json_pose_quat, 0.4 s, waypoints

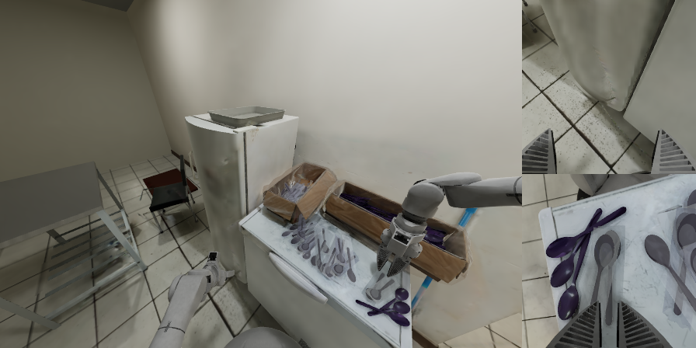R 344 -456 65, -17 5 -98, 79 60 -11, 20. L 445 224 -177, 50 0 -87, 0 -100 0, 119. Base. Camera 58 25 663, 85 -1 -52, 0 -100 1
{"right": {"position": [0.344, -0.456, 0.065], "rotation": [0.090, -0.449, -0.889, 0.016], "gripper": 0.020}, "left": {"position": [0.445, 0.224, -0.177], "rotation": [0.002, 0.966, 0.000, 0.259], "gripper": 0.119}, "base": [0.000, 0.000, 0.000]}

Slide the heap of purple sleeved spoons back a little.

{"right": {"position": [0.348, -0.462, 0.046], "rotation": [0.068, -0.453, -0.889, -0.008], "gripper": 0.021}}
